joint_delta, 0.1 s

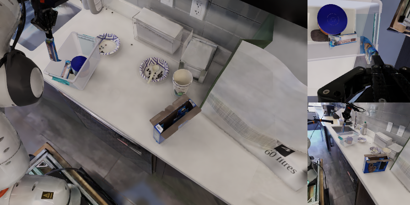R joints 37 25 8 -73 4 79 -68, 413 428 283, -32 -14 -94, -87 -35 35, 2. Camera 201 -308 949, 35 29 -89, 66 -75 1

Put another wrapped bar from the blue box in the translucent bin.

R495541501514509494489498
